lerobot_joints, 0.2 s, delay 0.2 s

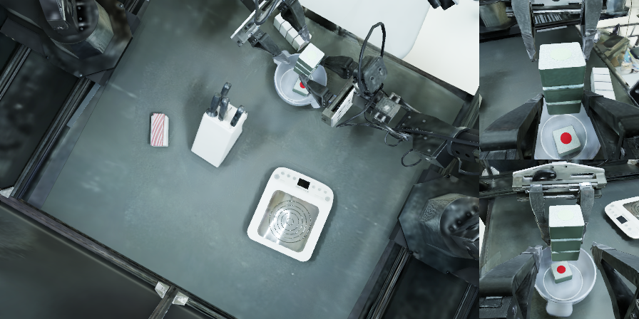R joints 37 10 36 71 -52 -42, -144 -12 157, 21 93 -29, 98 -22 0, 52. L joints -23 7 53 -17 -45 9, -134 36 129, -19 -94 -27, -98 20 0, 37. Camera 148 22 784, -7 -4 -100, -47 88 0
{"right_j1.pos": 36.6, "right_j2.pos": 10.5, "right_j3.pos": 36.3, "right_j4.pos": 70.6, "right_j5.pos": -52.0, "right_j6.pos": -42.3, "right_grip.pos": 83, "left_j1.pos": -22.8, "left_j2.pos": 7.3, "left_j3.pos": 52.5, "left_j4.pos": -16.7, "left_j5.pos": -45.4, "left_j6.pos": 8.9, "left_grip.pos": 58}

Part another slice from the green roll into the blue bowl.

{"right_j1.pos": 34.5, "right_j2.pos": 12.7, "right_j3.pos": 33.8, "right_j4.pos": 68.7, "right_j5.pos": -50.6, "right_j6.pos": -41.9, "right_grip.pos": 83, "left_j1.pos": -22.8, "left_j2.pos": 7.3, "left_j3.pos": 52.4, "left_j4.pos": -16.7, "left_j5.pos": -45.4, "left_j6.pos": 8.9, "left_grip.pos": 34}
